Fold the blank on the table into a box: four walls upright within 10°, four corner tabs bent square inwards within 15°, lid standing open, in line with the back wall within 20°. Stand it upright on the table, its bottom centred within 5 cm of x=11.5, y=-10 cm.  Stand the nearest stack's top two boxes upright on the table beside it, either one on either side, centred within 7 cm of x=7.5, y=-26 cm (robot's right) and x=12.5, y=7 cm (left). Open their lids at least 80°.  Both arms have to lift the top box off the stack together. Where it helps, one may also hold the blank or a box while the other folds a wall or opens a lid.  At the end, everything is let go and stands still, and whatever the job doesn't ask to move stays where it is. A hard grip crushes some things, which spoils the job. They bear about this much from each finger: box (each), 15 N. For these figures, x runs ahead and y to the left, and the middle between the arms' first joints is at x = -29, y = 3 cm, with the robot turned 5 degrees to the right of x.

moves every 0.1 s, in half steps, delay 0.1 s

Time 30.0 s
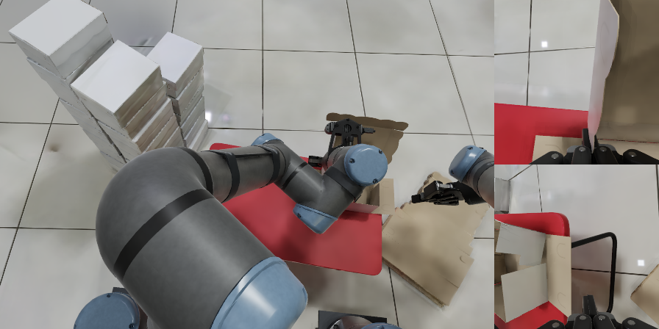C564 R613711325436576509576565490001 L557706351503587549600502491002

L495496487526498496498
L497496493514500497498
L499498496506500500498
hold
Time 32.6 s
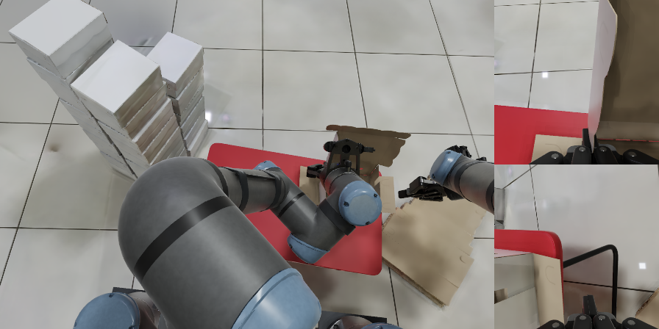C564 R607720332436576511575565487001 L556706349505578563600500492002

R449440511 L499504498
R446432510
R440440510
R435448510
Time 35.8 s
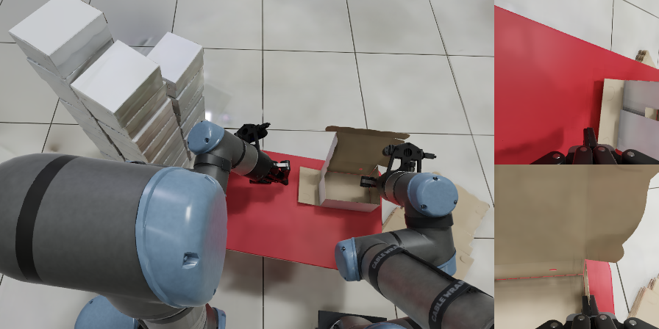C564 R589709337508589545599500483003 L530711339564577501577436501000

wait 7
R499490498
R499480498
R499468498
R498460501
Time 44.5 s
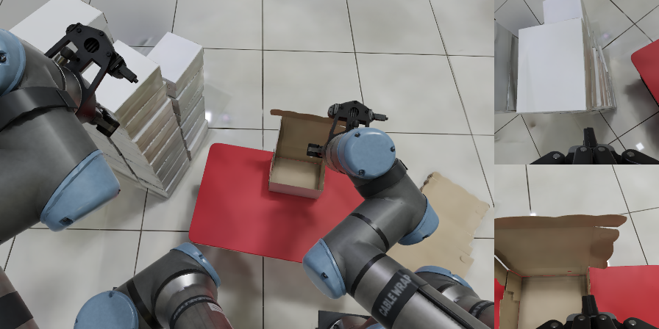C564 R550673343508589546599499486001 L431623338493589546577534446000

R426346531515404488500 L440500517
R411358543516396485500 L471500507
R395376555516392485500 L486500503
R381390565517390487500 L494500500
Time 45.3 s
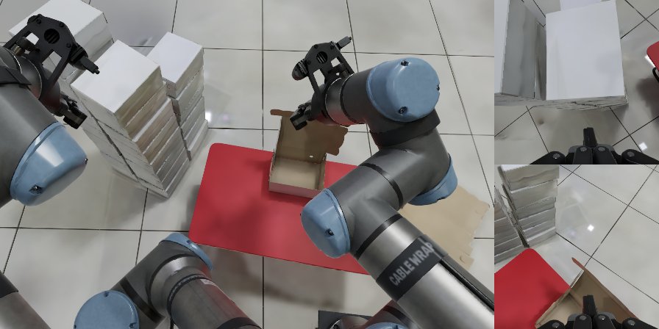C564 R526643355474584548575486565001 L423623340493588546577534447000

R357426581518390486500
R357430581518388486500
R354436578516388485500
R353442576516388485500
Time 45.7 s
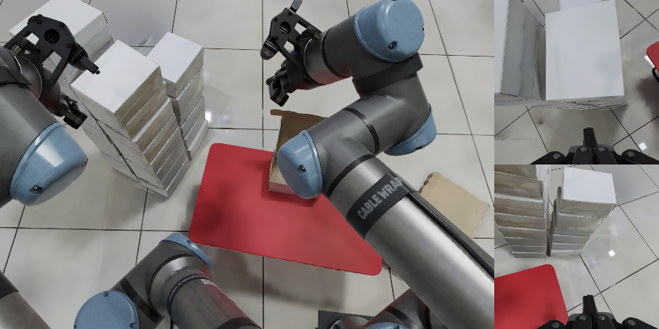C564 R508635365459583538537477590001 L423623340493589546577534447000

R350448573516390485500
R347454570517390487500
R344462567517390487500
R340468564515390488500
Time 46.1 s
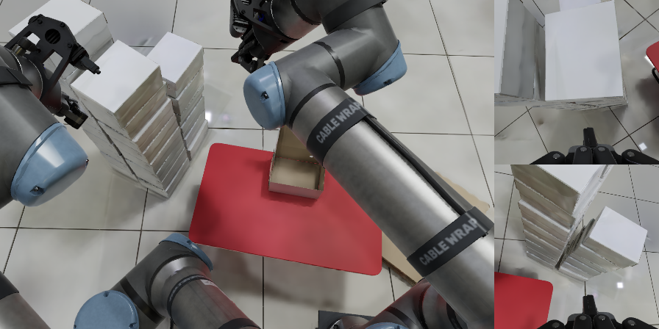C564 R490628374450584522492470595001 L423623340493588546577534447000

R339474562515388488500
R339478560514388486500
R339482560514388486500
R338482558514388486500
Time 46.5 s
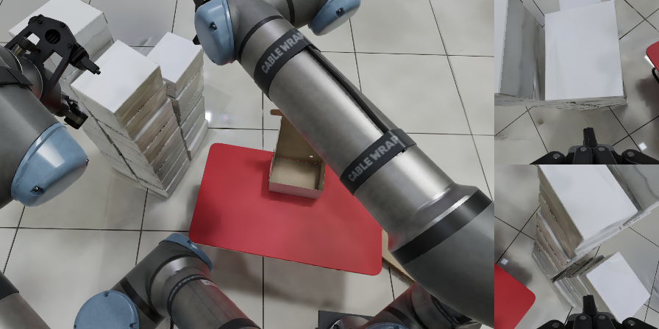C564 R471625381449586503448467579001 L423623339493589546577534447000

R377488543511416489500
R416494528509442495500
R452498514506468498500
R476500505502484499500
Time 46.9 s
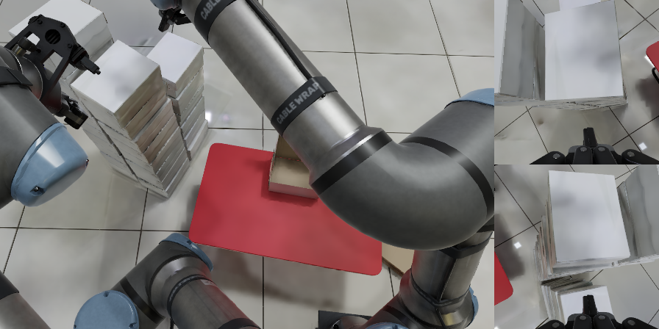C564 R457624386454588491424466556001 L423623339493589546577534447000

R488500502500492500500
R494500500
hold
hold
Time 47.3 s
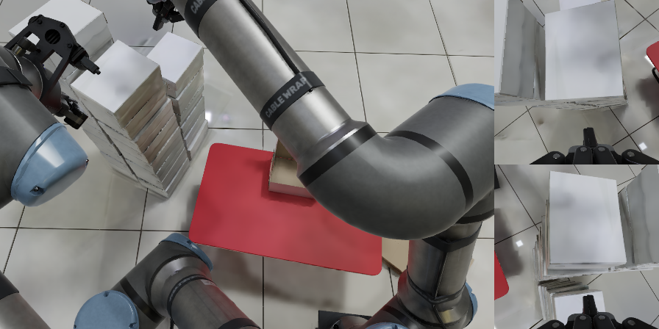C564 R455624387454588489422466553001 L423623339493589546577534447000

hold
hold
hold
R491532499 L498530511
R481562496 L496560523
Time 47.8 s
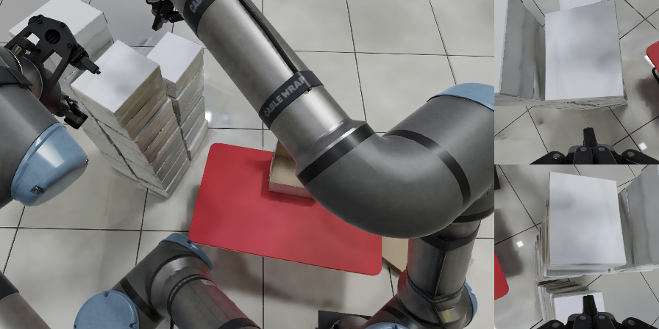C564 R455624387454588489422466553001 L423623340493589546577534447000

R471590496 L494590534
R465606492 L494610541
R462614485 L500618545
R459618477 L508622548
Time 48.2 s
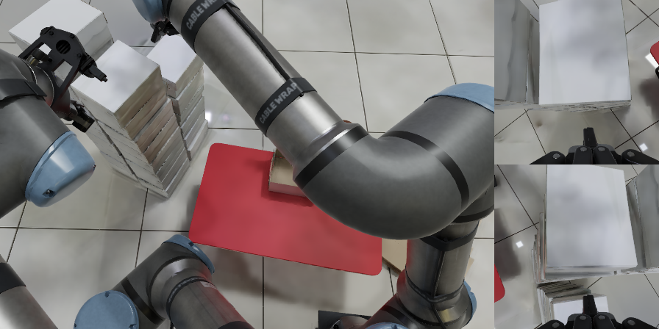C564 R452635386454588489422466553001 L422634344493588546577534447000

R467590476 L511594541
R474560478 L513564534
R482532481 L513538523
R487514483 L511518517
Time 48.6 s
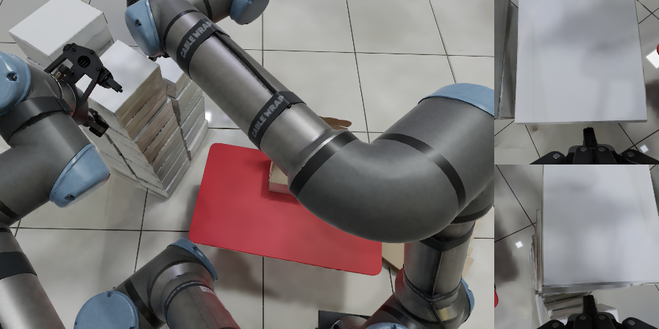C564 R448645384454588489422466553001 L423644348493588546577534447000

R493506488 L509510512
R497502493 L505504507
R499500496 L503502503
hold
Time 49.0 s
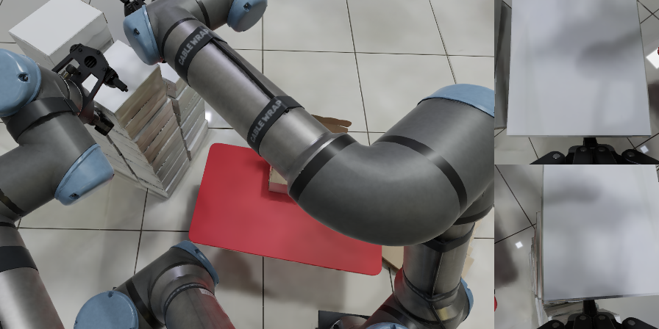C564 R447647382454588489422466553001 L424646350493589546577534447000

hold
hold
hold
R499498498
L501500502
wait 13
R497486499 L503486501
R497472497 L503472501
R530458473 L534458476
R563446448500502500500 L566446453
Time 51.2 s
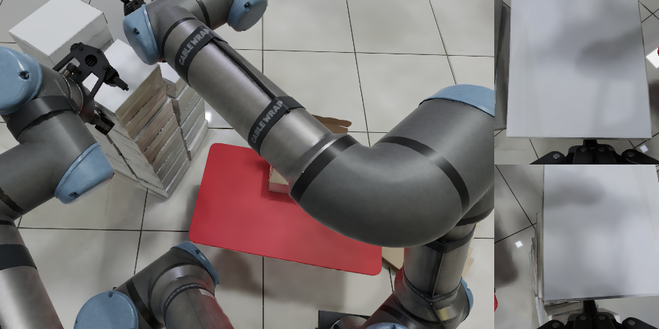C564 R447645382454588490422466553001 L425644350493589546578534447000

R599456419500510500500 L593456430502510499500
R629472395500520500500 L611468415502520499500
R645488380500526500500 L620482406502528499500
R654500372500532500500 L626496404502534499500
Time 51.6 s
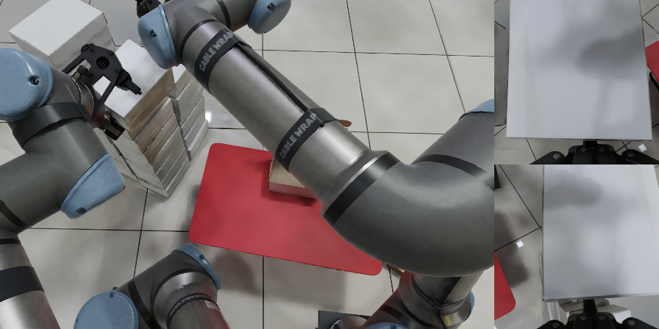C564 R459639372454588492425466557001 L435639341495589546575534443000

R662514375500534500500 L633510410502536499500
R667526382498536501500 L636520418502538499500
R671542398498536501500 L643536436502538499500
R674554412498538501500 L647548452502538499500
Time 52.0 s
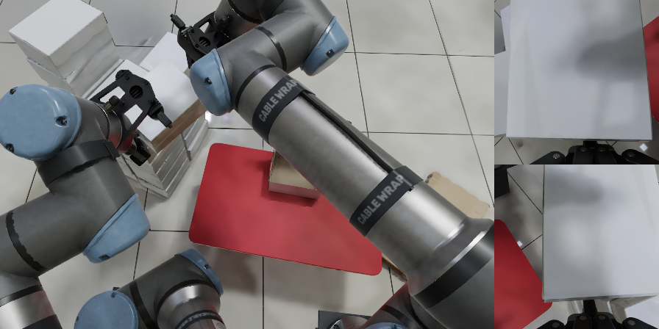C564 R479641358453589499434466567001 L451641331502588547566534433000

R675564426498538501500 L649560468500538500500
R675572437500538500500 L650566479500538500500
R632556453500528500500 L615552486500528500500
R589540470500518500500 L580538491500520500500
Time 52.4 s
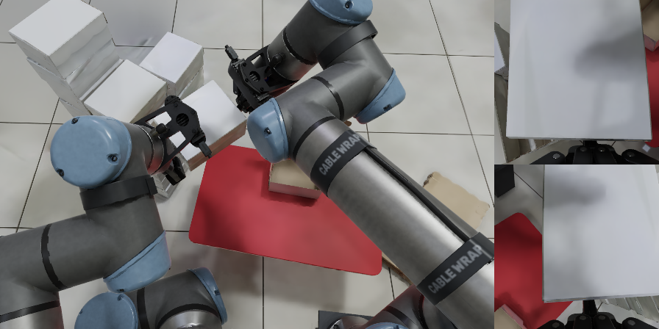C564 R498647350454589506444466576001 L466647328508589546556534425000

R549524483500510500500 L547522495502512499500
R524512491 L525510497502506499500
R509506496 L513504499
R503504497 L507500502
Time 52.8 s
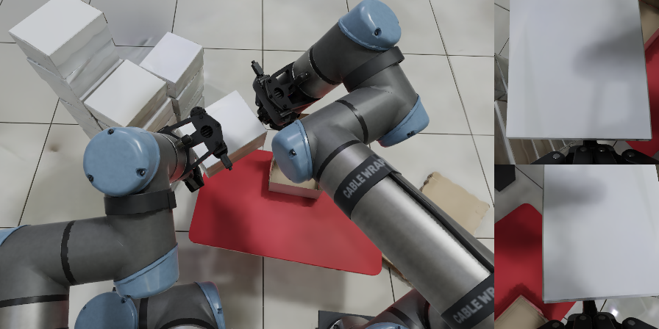C564 R506651348455589509448466579001 L473651327511588545551534421000

L504500500
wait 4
L503498501
L503496501
L503496501
L503496501
L503496501
R540518487499510503500 L539516500499510498500
R581538475499518503500 L575534499499518498500
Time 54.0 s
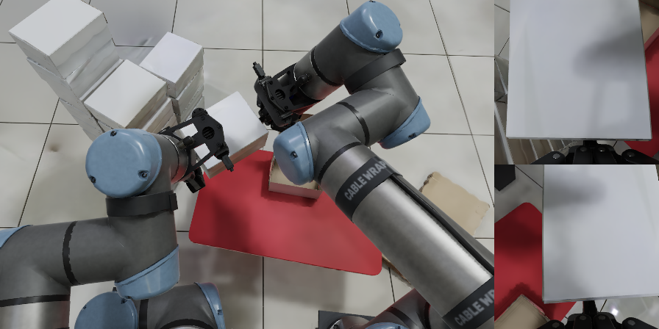C564 R507651347455589509449466579001 L474651326511588545551534421000

R621554464499526503500 L609552499499526498500
R646566457499532503500 L632566498500532500500
R659572452498534501500 L646572495500536500500
R665576449498536501500 L652576495502538499500
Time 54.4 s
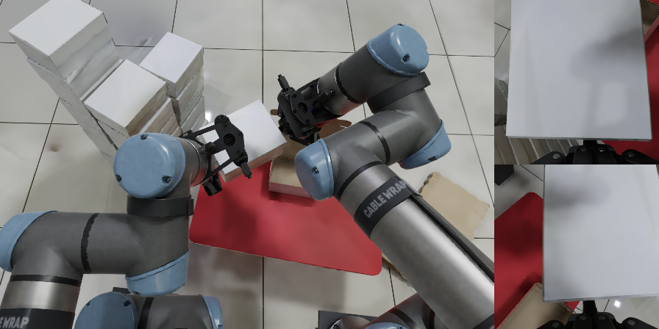C564 R522658343455588514458466584001 L487658327516589543542534416000

R667578449498536501500 L656576493502538499500
R667580449500536500500 L659576495501538497500
R667580449500538500500 L659576495501538497500
R666580447501538502500 L661578494499538498500
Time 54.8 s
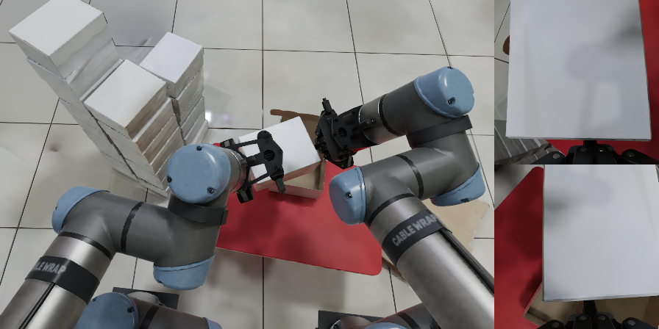C564 R542667338458589520472466590001 L505667326523588541528534410000

R666578447501538502500 L661578496500538500500
R664578448501536502500 L661578496500538500500
R663578446501536502500 L662576498502538499500
R663578446498536501500 L664576497502538499500
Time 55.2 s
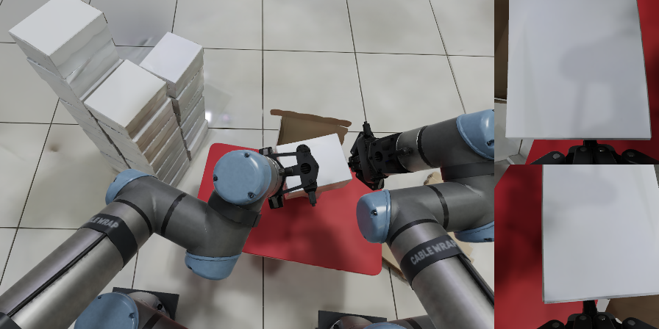C564 R563676332462588527486466593001 L524677326529589536514534407000

R659580441498536501500 L662578493502538499500
R658582437498538501500 L662580487500538500500
R649592436498530501500 L653590475499530498500
R640602435500522500500 L646598463499520498500
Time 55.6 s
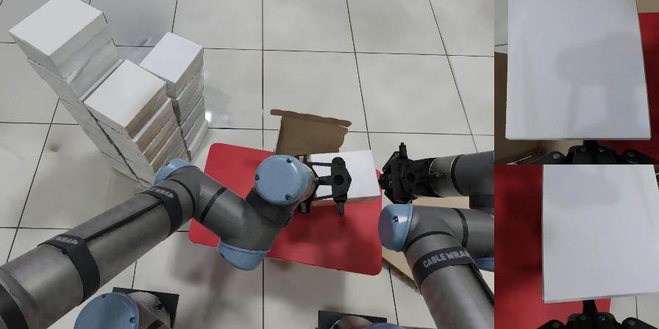C564 R582686325466588532500466594001 L543686325534589532499534406000

R605624449501512502500 L611622466499512498500
R573646461501506502500 L580642474502506499500
R542636475 L549634483
R522622485 L528618489
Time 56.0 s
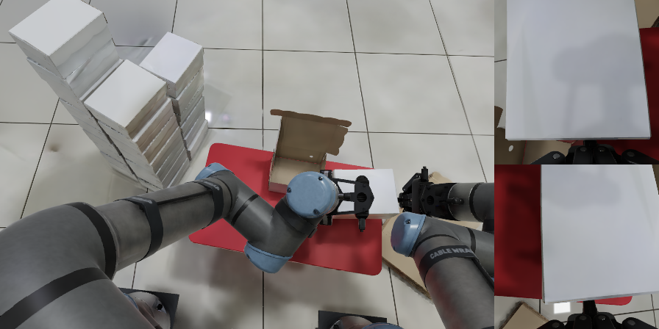C564 R594699320468588534505466594001 L555699322535589530495534406000

R509584490 L514582492
R502554495 L507550497
R499530496 L504526499
R497516499 L504512499
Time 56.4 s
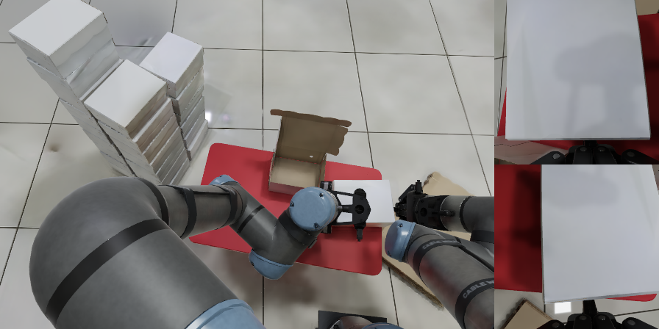C564 R596711318468588534505466594001 L557711320535588530495534406000

R497508499 L503504501
R497504499
hold
hold
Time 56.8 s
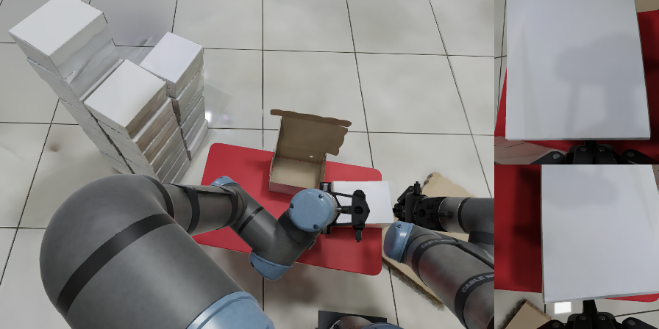C564 R596711318468588534505465594001 L557712320535589530495534406000

L503498501
L504498500
L504498500
L503498501
L503496501
L503496501
R497506499 L503500501
R497508499 L503504501
R497512499 L504508500
R497514499 L504510500
R506512498 L496508501
R515510499 L487504501
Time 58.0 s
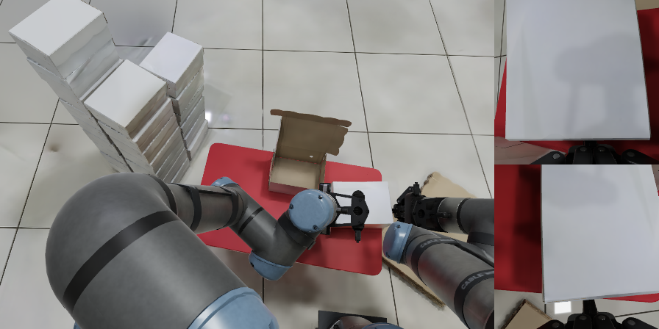C564 R596713318468588534505465594001 L557713320535588530495534406000

R513482473506500500500 L484478476507500497500
R513456450515500499500 L482452453515500499500
R505454453515500499500 L489452455515500499500
R499464460513500499500 L497460465513500499500
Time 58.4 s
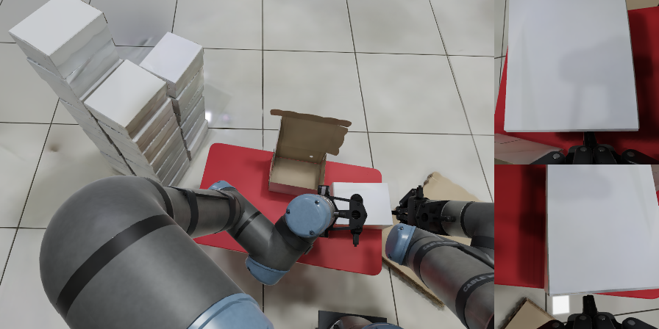C564 R597711316468587536505463593001 L556711318536588532495536407000

R493480475506500500500 L505474479508500499500
R489490487 L511486489
R491496493 L509492496
R492500497 L508494499
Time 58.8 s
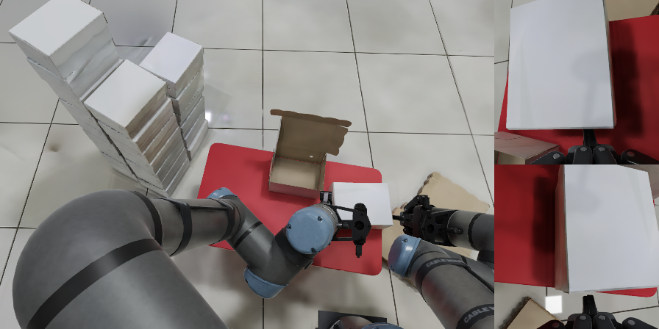C564 R596707312468586540505459591001 L556708314536586536495540409000

R497500497 L505496502
L504496500
L504496500
L503496501
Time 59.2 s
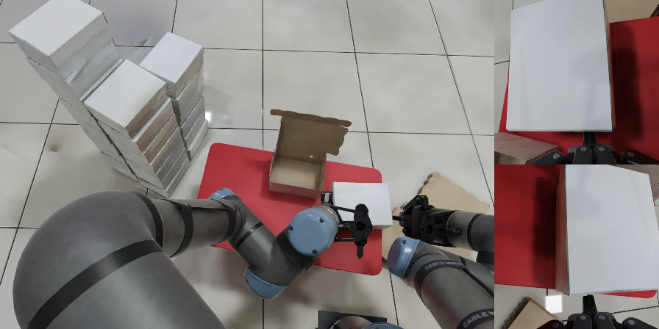C564 R596707312468586540505459591001 L556708314536586536495540409000

L503496501
L503496501
L503496503
L503496503
L503496503
L503496501
L503496501
R497482497480500503500 L504478499481500501500
R498464494460500502500 L503458497460500502500
R499440496436500505500 L504434499434500502500
R499420498417500506500 L504414499417500502500
R499410503404500507500 L504404505403500503500
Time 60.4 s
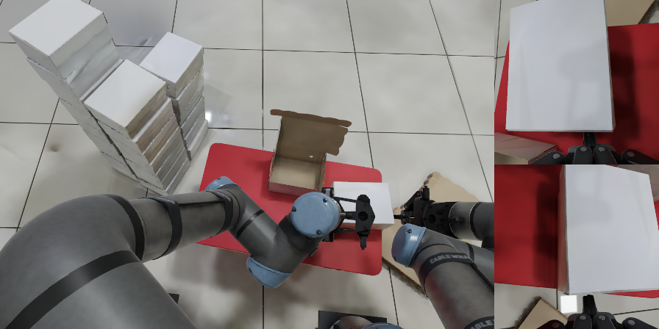C564 R596703312467591524506477597001 L556704314534592520494523403000

R498406507395500506500 L504400509396500503500
R498406516391500506500 L503400520392498503500
R499410524389500506500 L503400529390498504500
R504430522412500506500 L497420527413498501500
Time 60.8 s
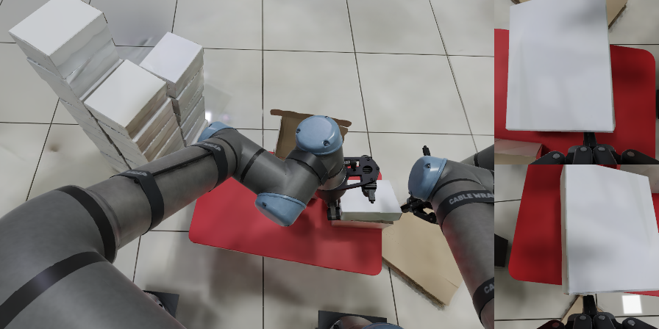C564 R596693313465592484506520598001 L556694315531593479494480402000

R509450518437500503500 L492440524438498500500
R511472513489500500500 L492464518490498497500
R510490509533500498500 L492484514535498495500
R509500507569500495500 L494498511569500495500
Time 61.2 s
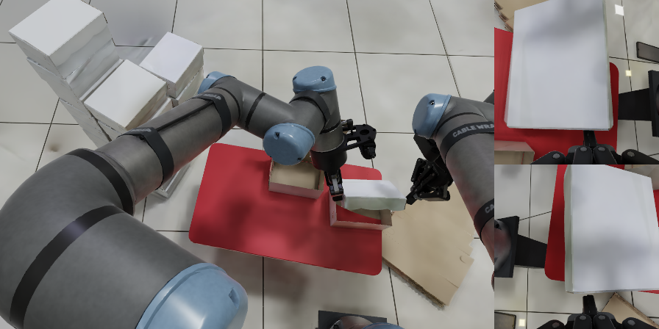C564 R597687315464586465505539592001 L556687318532586461495460408000

R507506506590500495500 L495502508590500493500
R504506505600500493500 L497502508600500493500
R504506505607500493500 L497500508607500493500
R504506505609500492500 L498500507609498492500
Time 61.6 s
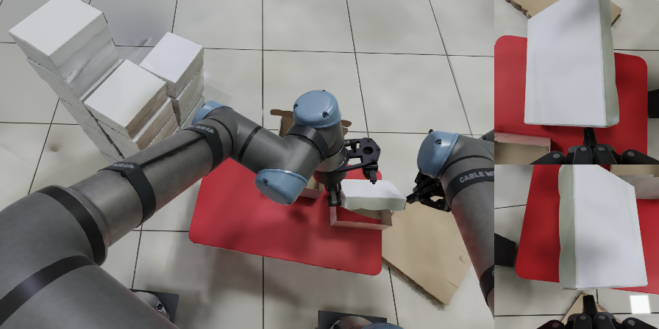C564 R597688316465594500506502600001 L555689319533594495493497400000

R503504503609500492500 L498498507610498492500
R501502502607500493500 L500494506608498491500
R497498499604500492500 L501490504606498491500
R492496497579500493500 L504490500579498493500
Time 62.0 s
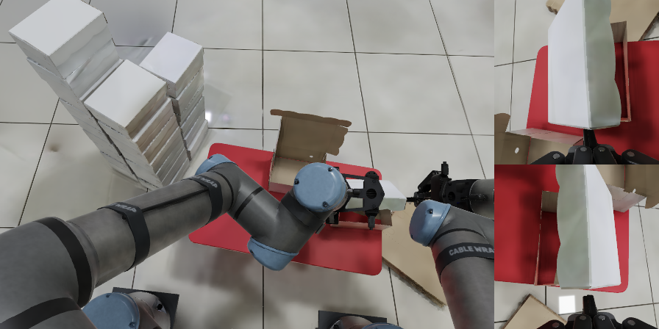C564 R598689318467587536506463593001 L556689320536588532494536407000

R488496496554500494500 L508492499554498494500
R488492496527500498500 L506490500528500496500
R490492497510500498500 L504490500510500498500
R495476510481500501500 L502474512483500500500
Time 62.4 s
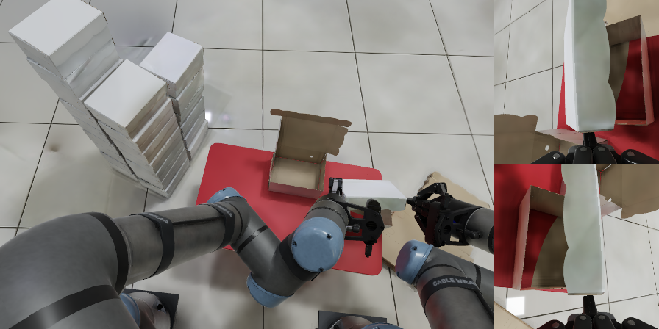C564 R596688317469575559504440580001 L557688320537575554495560420000

R497460520458500503500 L504458522460500502500
R499448537436500505500 L506444538437500503500
R501440547420500505500 L507434547420500503500
R499442554410500507500 L506436555411500502500
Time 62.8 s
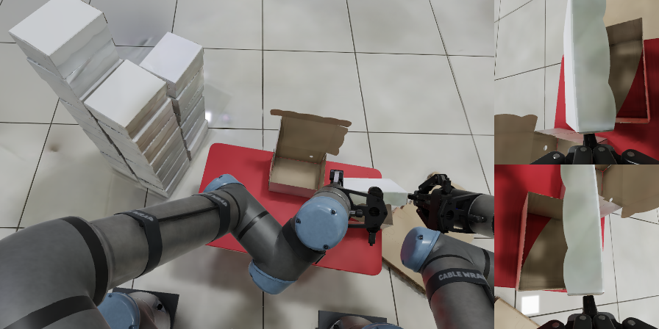C564 R597684321468584544505455589001 L557685323536584540494545411000

R499446558406500506500 L504438561405500502500
R500456560404500507500 L505446562405500502500
R500466562404500507500 L504454567405498502500
R506478549425498505500 L499466552425498501500
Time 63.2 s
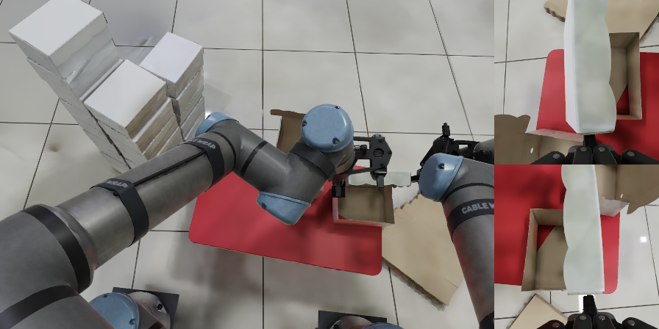C564 R597678328466594509506492600001 L557679330533594504494507400000

R510486537446498504500 L492474540449498500500
R521484520470498501500 L481474524471498498500
R530480510487500501500 L472474515489500498500
R527484503 L473480508
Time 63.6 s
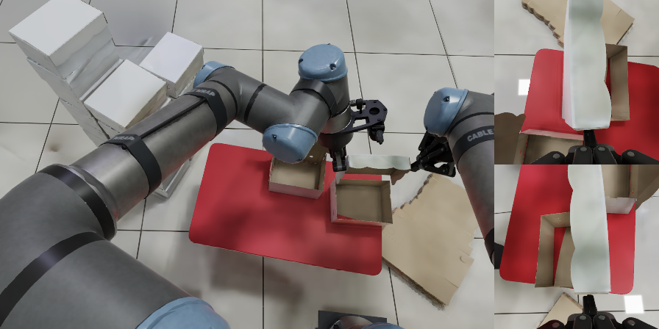C564 R598676332465593489505514599001 L556676334533593485494486401000

R522488500 L481484505
R515494501 L488488502
R509498501 L492494501
R506500500 L496496501
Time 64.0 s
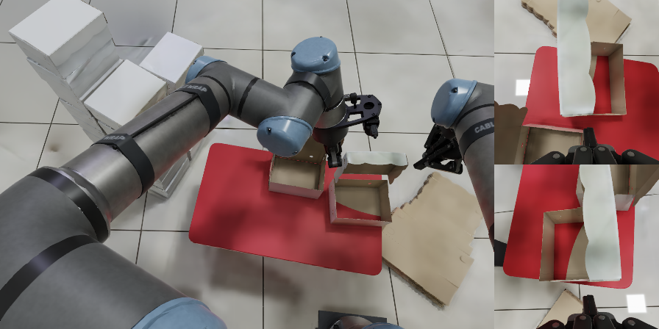C564 R600674332465593489506514599001 L554675335534593485494486401000

L496498501
hold
hold
hold
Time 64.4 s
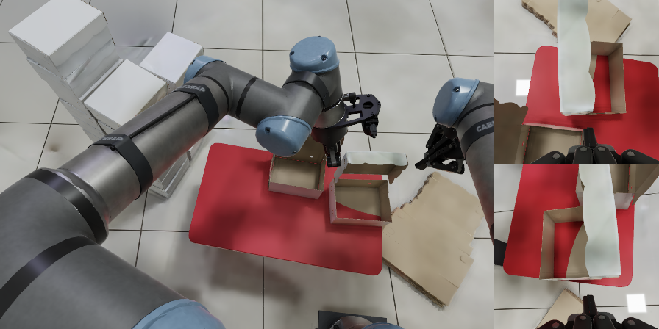C564 R601674332465593489506514599001 L554674335534593485494486401000

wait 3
R505448496 L494448496
R510396492 L488398492
R488362490504500499500 L465362492504500500500
R466342490510500498500 L443342492511500500500
R420366503516490498500 L402366491517490500500
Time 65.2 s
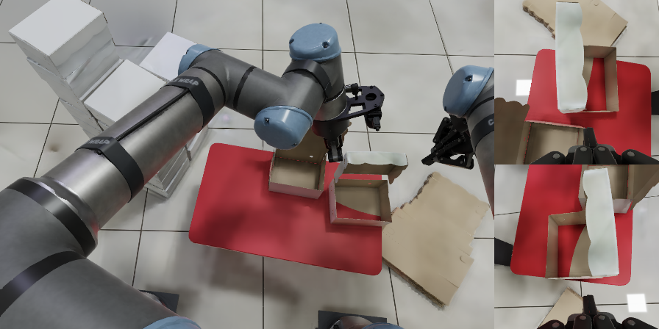C564 R601663331465593490506513599001 L551663334534593485494487401000

R381394520522480500500 L367396489520480501500
R351426536524470501500 L340428485522470502500
R331450546524464501500 L324454482524464501500
R321464552524460501500 L317468481524460501500
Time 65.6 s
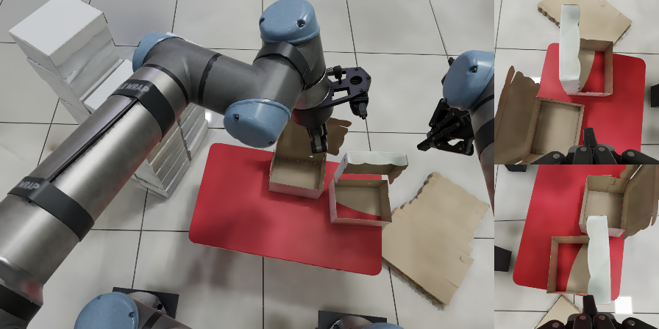C564 R589651333466594494499506600001 L538651333534594494501494400000

R313472555523458504500 L315476481525458503500
R309476556523458504500 L315478481523456504500
R306478558524456506500 L317480481524456506500
R303478557524456506500 L317480481524456506500
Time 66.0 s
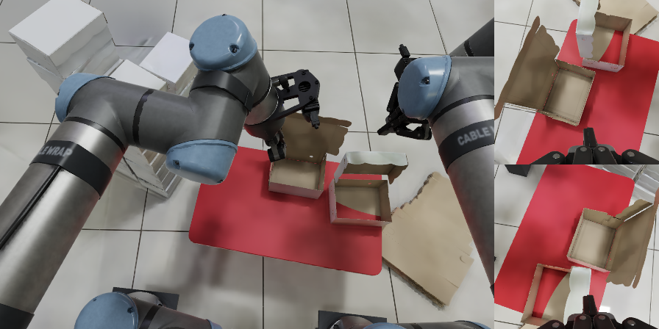C564 R565647341465594498480495598001 L513647331533594512520505402000

R301478557524456508500 L319482480523456508500
R299480556523456508500 L321482479523456508500
R298478559523456508500 L322482478523456508500
R295476558521456511500 L325482480521456511500
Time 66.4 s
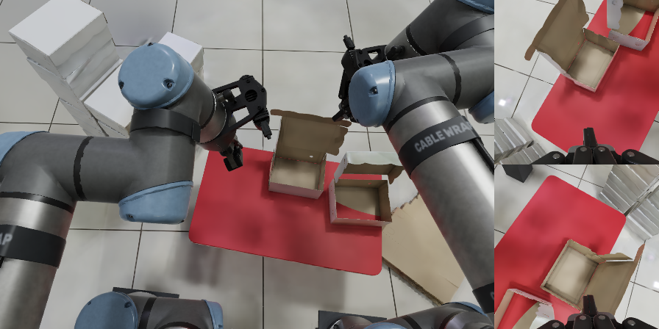C564 R541645348463593500463485592001 L491644329527593526537515408000

R293476558521456511500 L325482480521456511500
R291478563520456514500 L328484487520456514500
R290480568520456514500 L332484492520456514500
R292484578518456514500 L337488505518456514500
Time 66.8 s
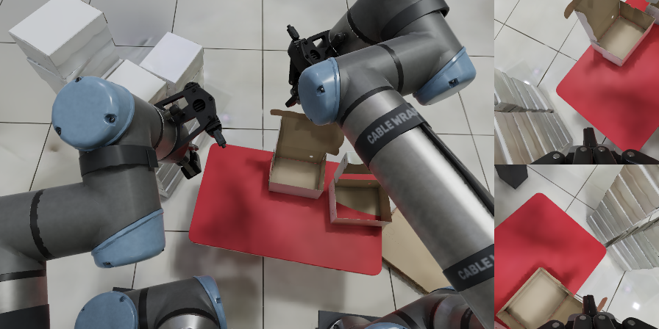C564 R520643355459591501450476583001 L473642327518591537550524417000

R291488587518456512500 L340490514516456513500
R294492599512456510500 L346494527511456511500
R297496606509456507500 L349496537507456508500
R296498611504456505500 L355498545504456505500
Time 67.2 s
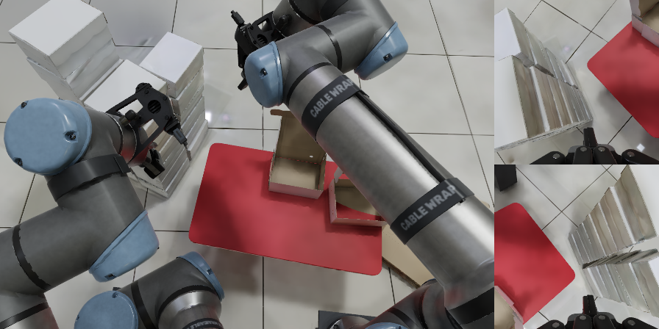C564 R495641365454589500437468571001 L454641328505589545563532429000

R297500613503456503500 L356500549503458503500
R302502608501464502500 L351500557501464502500
R307502606500472500500 L347502563500472500500
R356502577500480500500 L380500550500480500500
